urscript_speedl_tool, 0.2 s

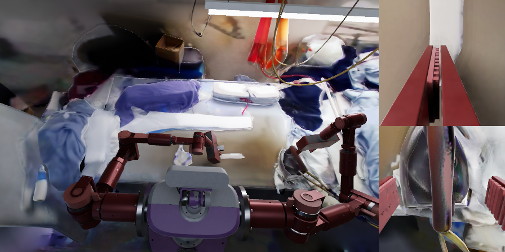R 639 1007 425, 0 100 0, 99 0 15, 64. L 207 1152 462, 47 88 3, 9 -1 -100, 0. Camera 1179, 2 87 49, 100 -3 0

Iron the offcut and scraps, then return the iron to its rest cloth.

speedl(in_tool([0.000, 0.000, 0.000, 0.00, 0.00, 0.00]), a=5) # right
rq_move(79) # right
speedl(in_tool([0.000, 0.000, 0.008, 0.00, 0.00, 0.00]), a=5) # left
rq_move(255) # left
